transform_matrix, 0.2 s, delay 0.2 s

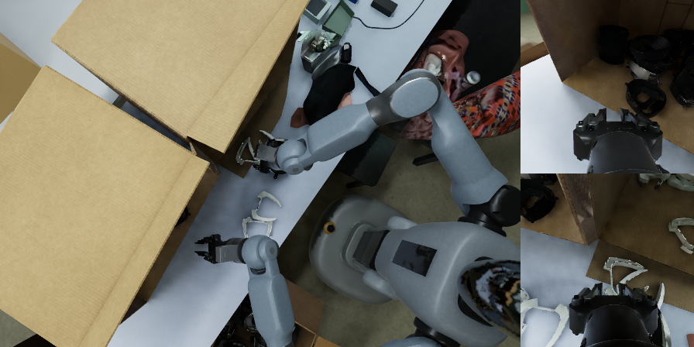R 613 -83 79, 39 10 -91, 25 -97 0, 31. L 652 284 148, 64 37 -67, 50 -87 0, 27. Camera 509 59 1258, 6 -9 -99, -89 -45 -1
right matrix: 0.885 0.249 0.393 0.613 0.227 -0.969 0.102 -0.083 0.406 -0.001 -0.914 0.079; gripper: 0.031
left matrix: 0.584 0.496 0.643 0.652 0.330 -0.868 0.370 0.284 0.742 -0.004 -0.671 0.148; gripper: 0.027

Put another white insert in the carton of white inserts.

right matrix: 0.884 0.247 0.396 0.626 0.225 -0.969 0.103 -0.079 0.409 -0.002 -0.912 0.057; gripper: 0.032
left matrix: 0.584 0.496 0.642 0.652 0.330 -0.868 0.370 0.284 0.741 -0.004 -0.671 0.148; gripper: 0.028
